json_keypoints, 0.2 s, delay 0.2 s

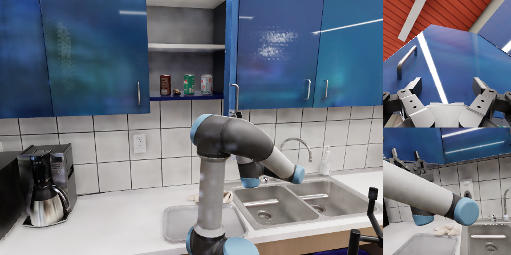R 298 -84 596, 15 20 97, 81 -59 -1, 79. Camera -686 313 784, 95 -20 -22, -21 -98 0
{"arm": {"points": [279.9, -107.4, 479.5, 258.5, -55.0, 596.2, 338.5, -112.9, 595.2]}}

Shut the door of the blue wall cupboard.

{"arm": {"points": [287.9, -71.2, 483.4, 273.0, -14.2, 599.0, 347.1, -79.7, 598.6]}}
